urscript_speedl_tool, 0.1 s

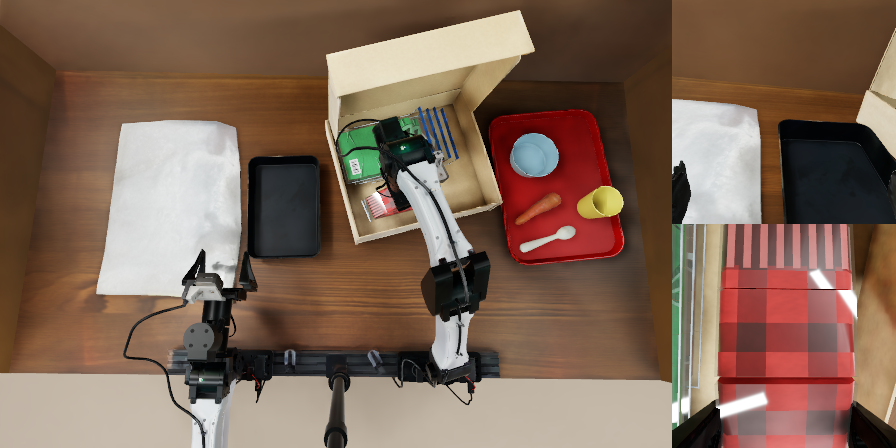R 160 931 252, 20 98 -1, 37 -8 -93, 57. L -242 872 91, 5 8 100, 99 -12 -4, 95. Camera 1056, 0 98 18, 100 0 0

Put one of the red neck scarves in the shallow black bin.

speedl(in_tool([-0.137, -0.056, -0.040, 0.11, 0.02, -0.51]), a=5) # right
rq_move(148) # right
speedl(in_tool([0.000, 0.000, 0.000, 0.00, 0.00, 0.00]), a=5) # left
rq_move(0) # left
